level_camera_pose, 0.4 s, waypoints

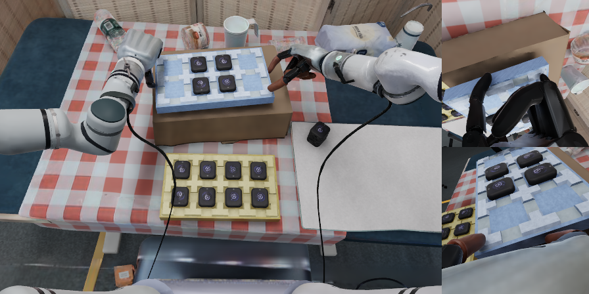R 141 565 521, -85 53 -6, 10 27 96, 69, tips -6 81 137, -11 136 158, -17 76 90, -33 82 79, -47 83 64. L -155 566 547, 39 90 22, 7 -27 96, 74, tips 30 82 134, 44 144 144, 33 86 79, 49 84 69, 60 88 52. Camera 723, 2 87 50, 100 -2 0
R535641380415553494510527596069t500500500i500500500m500500500r500500500l500500500 L461642387539590522507473596074t500500500i500500500m500500500r500500500l500500500

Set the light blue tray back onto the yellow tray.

R534636367414551492508528596074t500501499 L465636375541589521510473596074i500501500
